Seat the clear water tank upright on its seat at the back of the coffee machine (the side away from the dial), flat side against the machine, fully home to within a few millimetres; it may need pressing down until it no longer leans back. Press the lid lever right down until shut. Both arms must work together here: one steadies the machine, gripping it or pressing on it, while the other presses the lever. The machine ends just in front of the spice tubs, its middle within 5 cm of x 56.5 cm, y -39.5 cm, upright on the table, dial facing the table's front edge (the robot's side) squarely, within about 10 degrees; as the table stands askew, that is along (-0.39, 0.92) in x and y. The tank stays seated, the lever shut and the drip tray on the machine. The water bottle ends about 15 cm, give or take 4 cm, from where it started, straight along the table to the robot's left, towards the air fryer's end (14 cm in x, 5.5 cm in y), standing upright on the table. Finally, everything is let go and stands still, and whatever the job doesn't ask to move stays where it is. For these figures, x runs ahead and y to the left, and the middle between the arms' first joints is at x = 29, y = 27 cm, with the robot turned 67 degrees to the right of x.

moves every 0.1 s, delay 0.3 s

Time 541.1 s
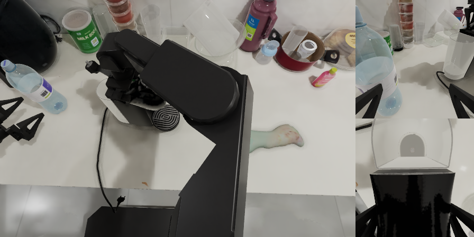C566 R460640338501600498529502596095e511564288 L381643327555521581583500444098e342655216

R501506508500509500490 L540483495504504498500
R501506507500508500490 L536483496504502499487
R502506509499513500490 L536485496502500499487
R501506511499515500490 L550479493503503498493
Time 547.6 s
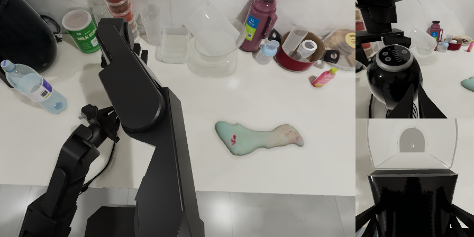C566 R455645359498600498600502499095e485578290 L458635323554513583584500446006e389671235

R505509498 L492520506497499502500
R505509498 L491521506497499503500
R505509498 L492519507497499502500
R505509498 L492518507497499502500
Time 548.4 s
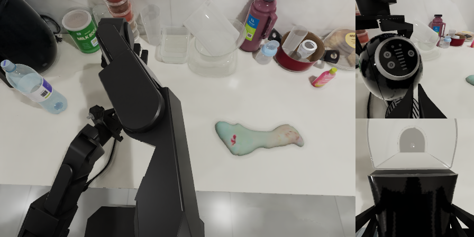C566 R456645359498600498600502499095e485578290 L458641326553514583584500446006e388672234

R504509497 L491518508496498502500
R503509497 L491518508496498502500
R503509497 L491517508496498502500
R503509497 L491518508496498502500
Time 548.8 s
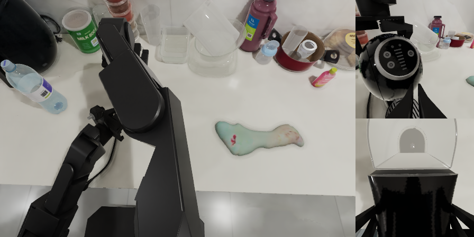C566 R456645360498600499600502499095e485578290 L459641326554513583584500446006e387672234

R503509497 L491517508496498502500
R504509497 L491518508496498502500
R503509497 L491517508496498502500
R501504498499500500514 L494511505496498502500
R499500499499500500506 L497504502496498502500
R499485498504500500505 L497504502497498502500
R497470497510500500500 L497504502
R496456494511497501500 L497504502
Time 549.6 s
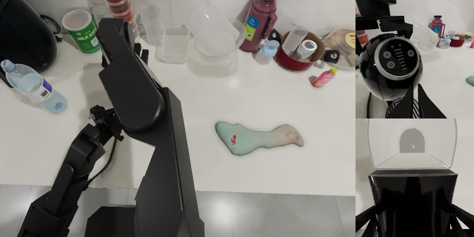C566 R456645360498600498600502499097e487576290 L458641326553516583584500446006e388671235

R496458496507497502500 L496504502
R491458495508496503500 L496504502
R491459493511497502500e525476496 L495504502
R488454489511495503500e527474495 L495504502
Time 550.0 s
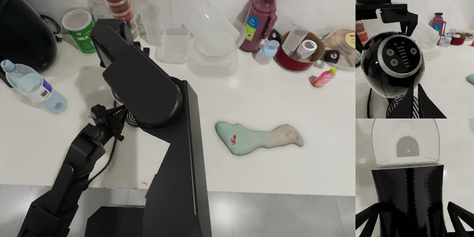C566 R458637359502599511600498496100e494570290 L459642326553517583584500446006e388671235

R484464491508494503500 L496503502
R487469487507495502500 L495504502
R490471486508497502500 L496504502
R492468485508496503500 L495504502
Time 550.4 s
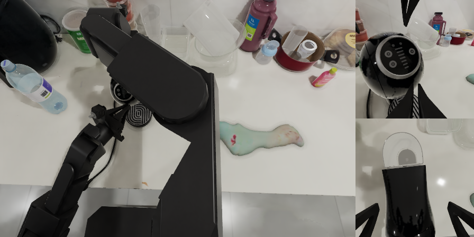C566 R458625359503597525600498495100e502563289 L459642326553517583584500446006e388671235

R491469488508496503500 L495504502
R490476488506495502500 L495504502
R490482490503495502500 L495504502
R491482491503496502500 L495504502
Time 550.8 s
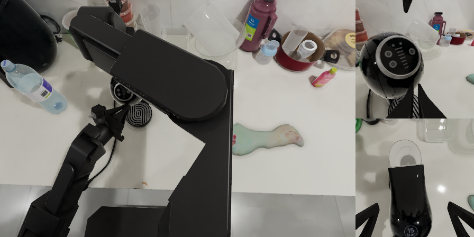C566 R459618356503594535600499494100e506559287 L459642326553517583584500446006e388671235

R493480493504498502500 L496504502
R493479492504497502500 L496504502
R492479492505497502500 L496503502
R493480492505497502500 L495504502
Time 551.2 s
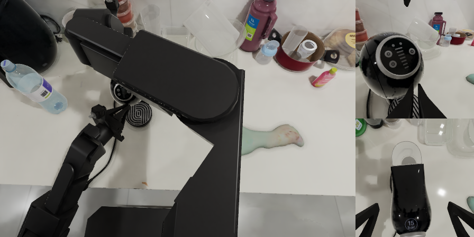C566 R459616354503592538600499494100e509557287 L459642326553517583584500446006e388671235

R493481491504496502500 L496504502
R493483493503496501500 L496504502
R493484495502497501500 L495504502
R493486496502497502500 L496504502
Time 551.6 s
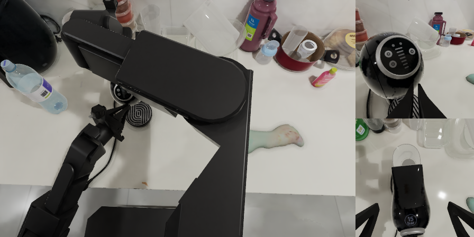C566 R459614353503591542600499495100e511556286 L459642326553517583584500446006e388671235

R492487497502497502500e503498499 L496504502
R492487496501497502500 L495504502
R492490495500498502500 L495504502
R495494496 L496504502
